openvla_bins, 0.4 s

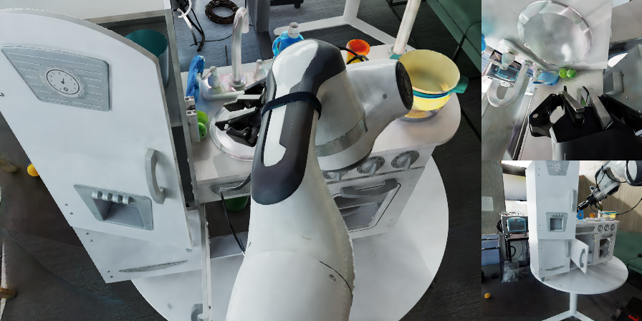R -26 -81 877, -73 6 69, -34 84 -43, 41. Camera 1200, -1 -59 -81

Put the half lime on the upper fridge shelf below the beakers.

125 122 137 130 122 126 115
